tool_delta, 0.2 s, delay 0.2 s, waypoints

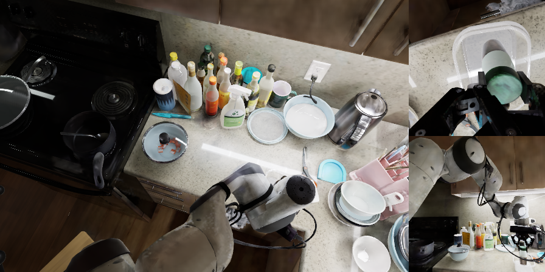R 251 933 210, 9 99 13, -82 -1 57, 41. Camera 1011, 0 89 45, 100 0 0

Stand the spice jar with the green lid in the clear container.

R496498527501499501460
